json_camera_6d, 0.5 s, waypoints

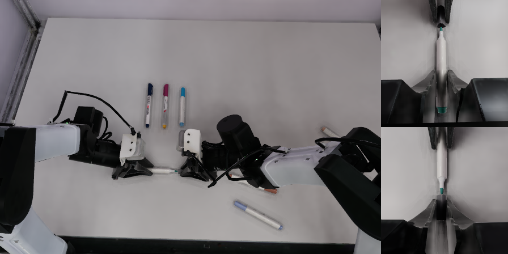R -15 108 801, -89 18 42, 5 -88 47, 11. L -107 104 804, 90 24 36, -5 88 -47, 12. Camera 780, 0 -46 -89
{"right": {"position": [-0.015, 0.108, 0.801], "rotation": [-0.455, -0.433, -0.778, 0.047, -0.884, 0.465], "gripper": 0.011}, "left": {"position": [-0.107, 0.104, 0.804], "rotation": [0.431, -0.402, -0.808, -0.050, 0.884, -0.466], "gripper": 0.012}}

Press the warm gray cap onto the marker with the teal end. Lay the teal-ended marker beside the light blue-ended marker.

{"right": {"position": [-0.035, 0.107, 0.801], "rotation": [-0.452, -0.434, -0.779, 0.045, -0.883, 0.466], "gripper": 0.000}, "left": {"position": [-0.108, 0.105, 0.805], "rotation": [0.444, -0.409, -0.797, -0.048, 0.878, -0.477], "gripper": 0.000}}
